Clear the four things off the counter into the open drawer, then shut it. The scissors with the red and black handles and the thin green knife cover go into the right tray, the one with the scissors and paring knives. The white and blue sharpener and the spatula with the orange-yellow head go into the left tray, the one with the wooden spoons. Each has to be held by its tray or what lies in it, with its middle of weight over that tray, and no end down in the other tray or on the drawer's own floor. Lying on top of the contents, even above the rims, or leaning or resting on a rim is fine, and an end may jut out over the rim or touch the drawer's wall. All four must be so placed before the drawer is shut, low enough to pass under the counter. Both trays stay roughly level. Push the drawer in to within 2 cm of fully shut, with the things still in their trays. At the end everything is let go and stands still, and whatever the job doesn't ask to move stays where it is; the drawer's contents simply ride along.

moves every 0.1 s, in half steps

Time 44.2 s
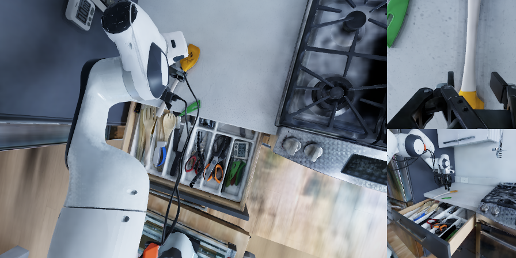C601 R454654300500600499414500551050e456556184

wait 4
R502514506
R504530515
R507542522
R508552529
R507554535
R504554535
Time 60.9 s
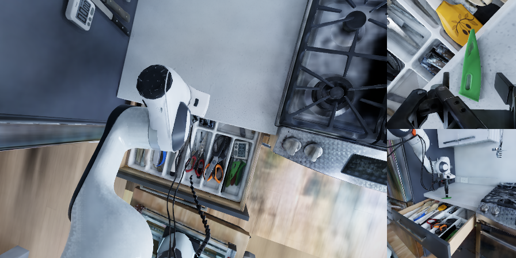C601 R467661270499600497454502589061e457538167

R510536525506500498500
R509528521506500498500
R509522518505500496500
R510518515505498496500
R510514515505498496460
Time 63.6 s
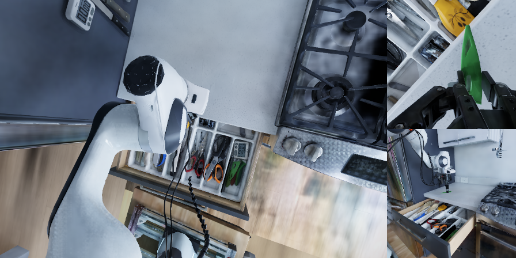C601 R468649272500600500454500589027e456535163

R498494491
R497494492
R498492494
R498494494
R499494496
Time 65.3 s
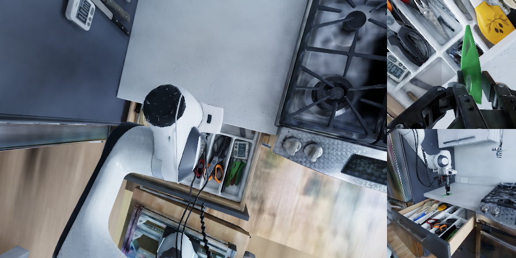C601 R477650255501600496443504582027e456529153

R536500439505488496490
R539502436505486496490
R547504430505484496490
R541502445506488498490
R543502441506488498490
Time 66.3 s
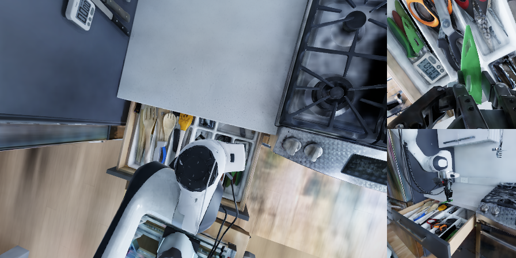C601 R491653229503600495429505570027e453523139

R551514432503480495490
R543510448503484495490
R545514447505482493490
R546518446505478493490
R555524437504474492490
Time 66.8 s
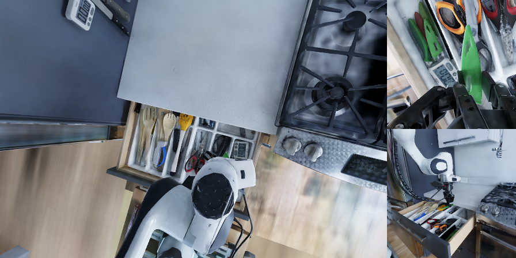C601 R498657217503600495422506562027e453521134

R547518450504480492490
R547526450503476490490
R549534452503472490490
R551544445503468490490
R545536460503474490490
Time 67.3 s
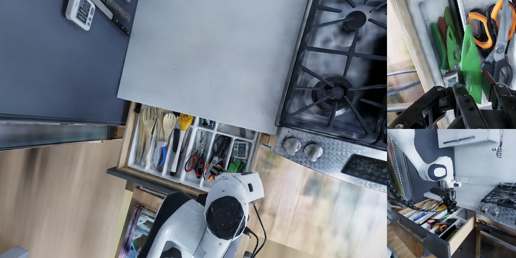C601 R504663205505600495414507550027e454521133

R542548467503472490490
R539562475503468490490
R538574478501464492490
R533590484501468492490
R529598495501472492490
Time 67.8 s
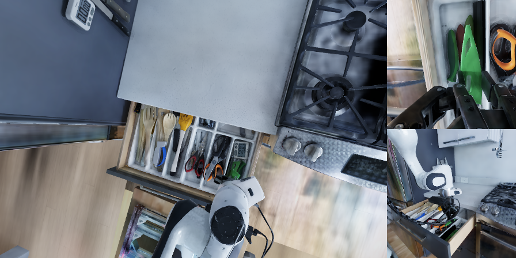C601 R508674198509600496406510534027e459523137

R525596503499474493490
R521578511501480494490
R520568515502488496490
R522558521503494495490
R521552524503496495490
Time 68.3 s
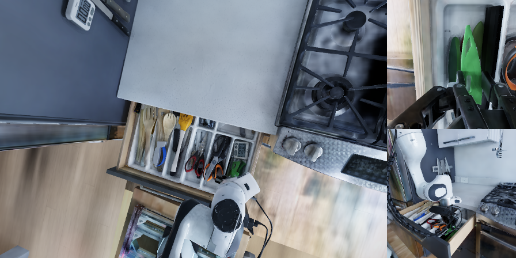C601 R508686196510599495404511525027e466528146

R520546525503498495490
R517538525503498495490
R515532526503500495490
R515530526503500495490
R515528526503500495490
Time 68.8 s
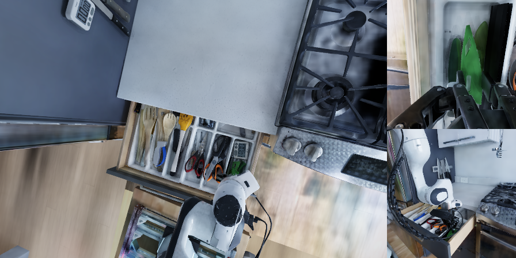C601 R509691196510599495404511524027e469531151

R516530523503500495490
R516530523503500495490
R515526522503500495490
R515520522505500493514
R514514524505500493512
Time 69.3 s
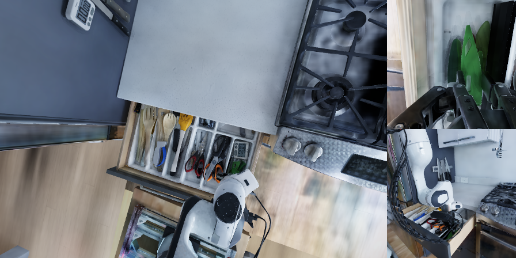C601 R509694196510599495404511524031e471533153

R513510523503500495512
R513508523505500496505
R515508522505500496500
R512508519
R509508511
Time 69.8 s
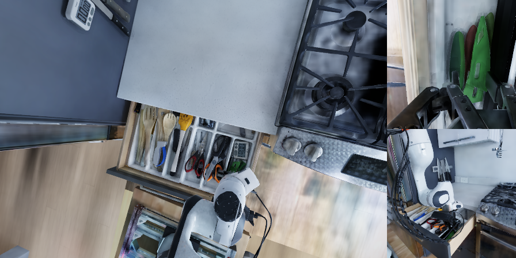C601 R511695198511599497404512524039e471533155

R504506505
hold
hold
hold
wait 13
R498500497
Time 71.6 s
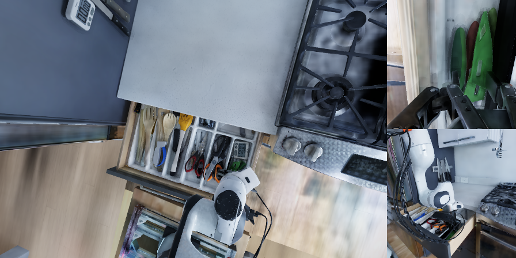C601 R511696199512599497404512524039e472534155

R498500497
hold
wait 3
R499456498
R500412497
R497368487494500505500
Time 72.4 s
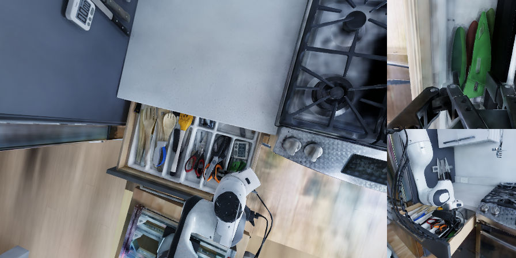C601 R511691199512599497404512525039e469531151

R491340476489500509500
R480346439487500513500
R468366408487498516500
R462414390490498516500
R461454386491498515500
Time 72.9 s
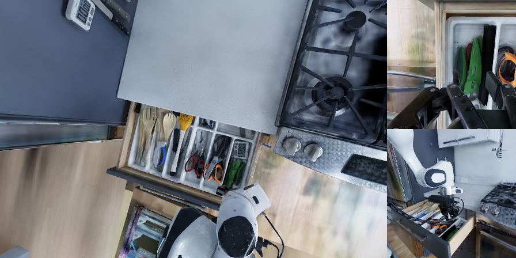C601 R510667188506599489404509525039e455521129

R463482392493498513500
R471496421496498511500
R473498424496500511500
R477496422495500509500
R476494412495500509500
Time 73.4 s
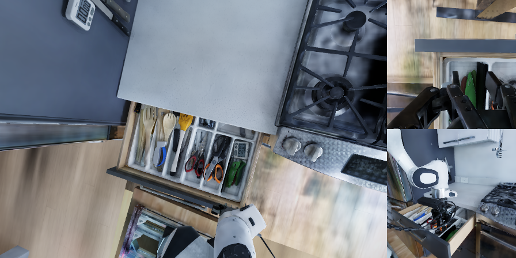C601 R504667171501599484403505525039e448519119

R483492430496498508500
R484502428496498508500
R485512423496498508500
R486520417493496508500
R491518433495496507500
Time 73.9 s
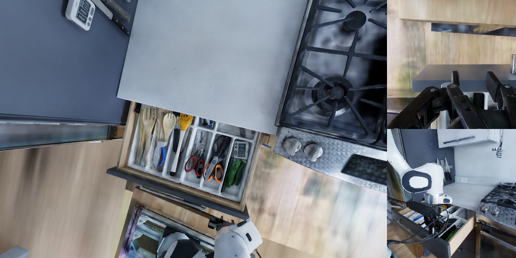C601 R500669157496598480403501526039e444519114

R498528458
R505534481
R509542493
R511546494
R513544494
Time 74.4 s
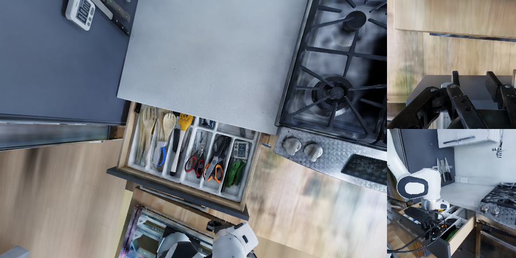C601 R498674153495598480403500525039e446519116

R515540496
R516536498
R516532498
R516530498
R517530499
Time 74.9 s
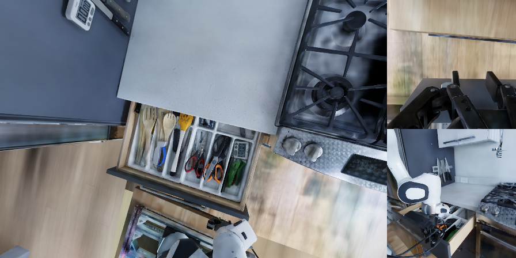C601 R498679152495598480403500524039e451519121

R516526500
R516520500
R517514502
R518510504
R518508504
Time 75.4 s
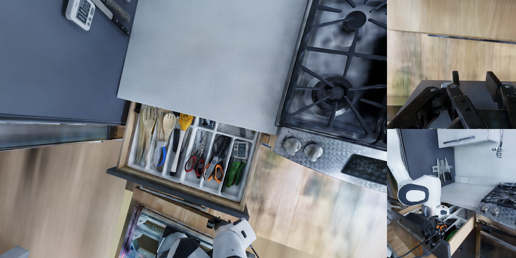C601 R498680152494598480403499524039e453520123

R518508504
R515508503
R512508503
R507506502
R503502500
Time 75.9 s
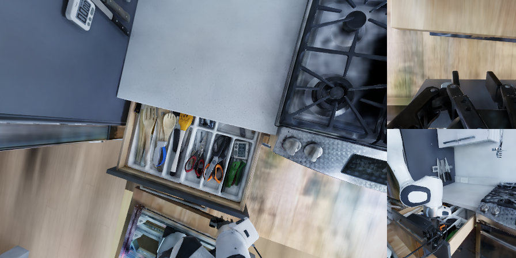C601 R500682152495598480403500524039e456520125

R500500500
hold
hold
hold
hold
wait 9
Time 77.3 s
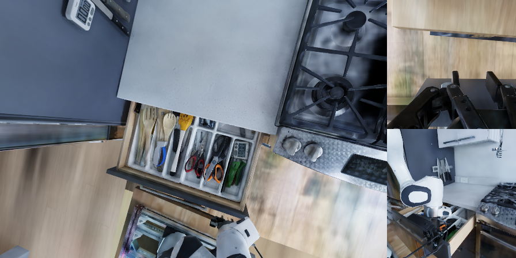C601 R500682152495598480403500524039e456520125

R496500498
hold
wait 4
R503500513
R506500523
R508500532
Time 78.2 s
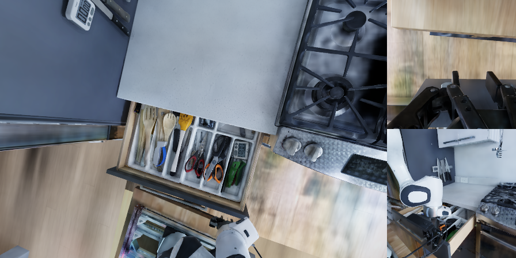C601 R500681153495598480403500524039e456520125

R510500538
R508502542
R505504542
R505508545
R503510546497504505500
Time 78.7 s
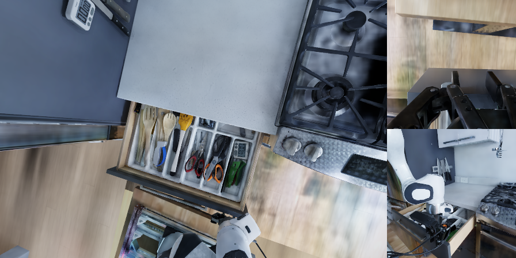C601 R502680157497598481403502524039e456520125

R506512553502502503500
R509512564507502499500
R516514584516500495500
R519514602525498490500
R524514621532498485500
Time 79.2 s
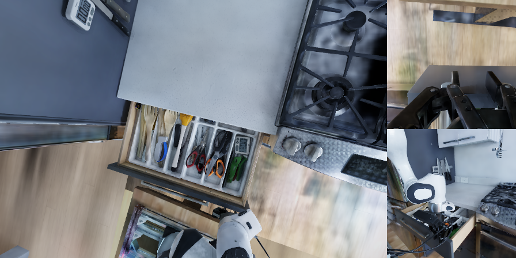C601 R504680165500599488403503525039e457521128

R527516631538496483500
R522516612532496485500
R521518611530496487500
R523522607530496487500
R523522594527496489500
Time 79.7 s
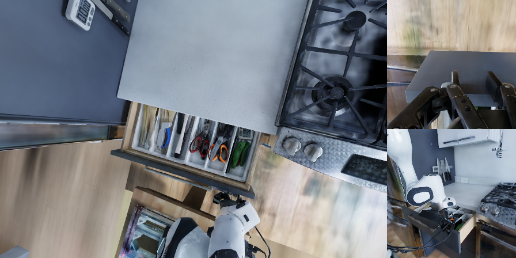C601 R507681183511599509404508526039e461523135

R527530599523496490500
R530536603519496492500
R531540601516496495500
R533546609515496493500
R533550616517496492500
